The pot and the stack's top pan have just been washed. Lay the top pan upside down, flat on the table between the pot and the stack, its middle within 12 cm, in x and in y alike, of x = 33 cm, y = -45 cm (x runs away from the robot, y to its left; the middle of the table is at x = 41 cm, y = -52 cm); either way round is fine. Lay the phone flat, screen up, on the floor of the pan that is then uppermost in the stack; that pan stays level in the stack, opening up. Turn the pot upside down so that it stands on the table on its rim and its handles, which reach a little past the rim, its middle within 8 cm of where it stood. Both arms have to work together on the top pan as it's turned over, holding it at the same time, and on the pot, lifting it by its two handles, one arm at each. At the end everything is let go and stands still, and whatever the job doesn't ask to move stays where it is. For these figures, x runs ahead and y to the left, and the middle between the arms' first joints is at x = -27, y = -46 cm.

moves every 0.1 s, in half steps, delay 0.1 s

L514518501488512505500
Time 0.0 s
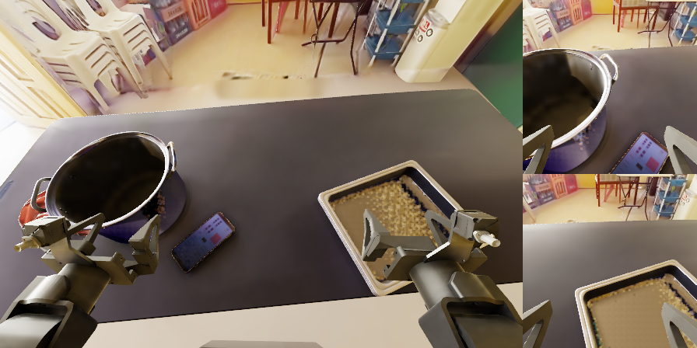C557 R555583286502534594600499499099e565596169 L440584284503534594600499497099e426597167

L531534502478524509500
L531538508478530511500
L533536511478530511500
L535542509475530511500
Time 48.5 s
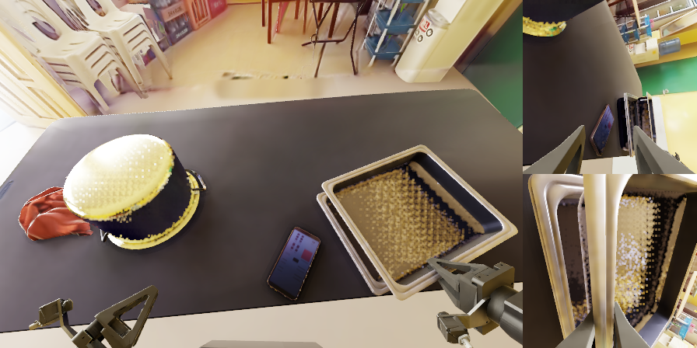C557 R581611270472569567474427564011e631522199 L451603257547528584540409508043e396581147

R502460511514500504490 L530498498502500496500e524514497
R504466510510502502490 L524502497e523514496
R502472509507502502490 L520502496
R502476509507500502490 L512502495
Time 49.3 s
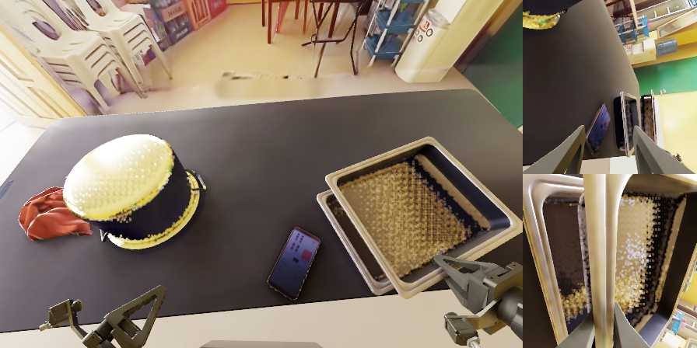C557 R581606271471564571476424560011e631520197 L454603257547527584539408507043e399582147

R499496501 L503502497
hold
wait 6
R474490510500508503490 L525496504504500499500
R446480518500516506490 L553492509507500496500
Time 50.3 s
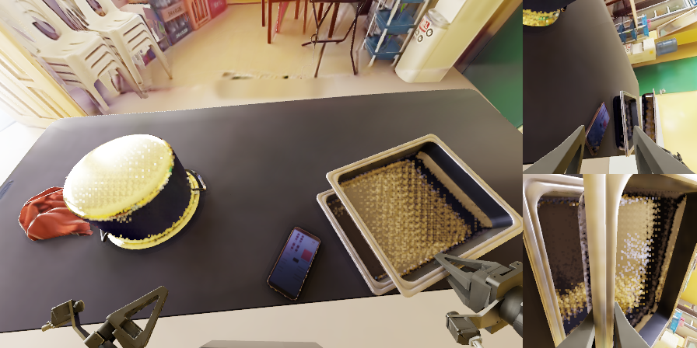C557 R581605272473564572477423560011e631520198 L455603256547527584539408507043e400583147

R419472523501514510490 L570488513507500493500
R395466532502510514490 L567486521509498495500
R397464538503512513490 L564488521509498495500
R410464537504514510490 L564494515506500495500
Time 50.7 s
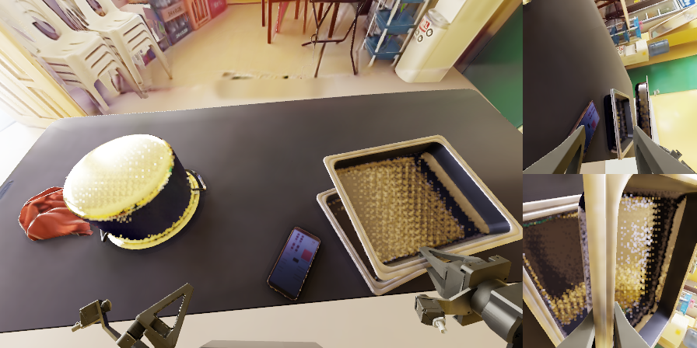C557 R572602275482564575488423563011e629524202 L468600258547520586536407502043e408588149

R413470534501514510490 L564498515504500496500
R410472534499512511490 L561502518506498498500
R410472537501512510490 L563502519504500496500e557524522
R411470539501514510490e456550550 L563506519503500497500e558522523
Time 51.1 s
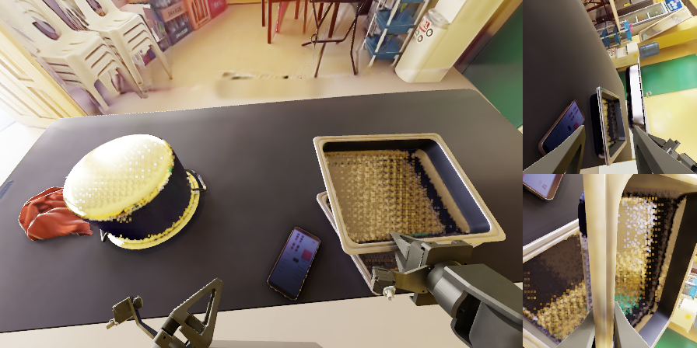C557 R559599280490565576501424565011e624531210 L481598260547514587534406497043e417593153

R410472540502514511490e452552551 L562504522504498496500
R413476537501514513490 L564502521506500498500
R416490529495514510490 L564504524504500499500
R421484538499516508490 L564504524503500497500
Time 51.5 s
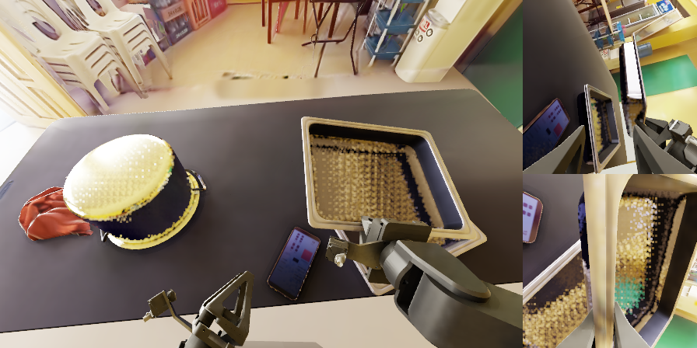C557 R544595286496565576514425565011e615540219 L493596263547509588532405493043e428596157

R425474548502516509490 L564504524503500497500
R422474548502516509490 L564504524504500499500
R423476546502518509490 L565506525504500499500
R424478544499516508490 L565506525503500497500
